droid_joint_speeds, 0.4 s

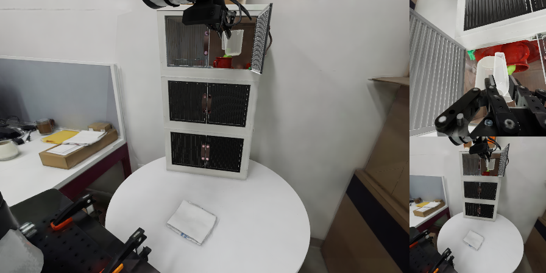R joints 146 -4 -148 -117 -2 173 0, 739 -37 705, 80 -3 -60, 4 100 0, 24. Camera 22 -378 624, 80 46 -40, 51 -86 3

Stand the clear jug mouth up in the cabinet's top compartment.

[0.18, -0.33, -0.17, 0.38, -0.65, -0.06, 0.53, 1.00]
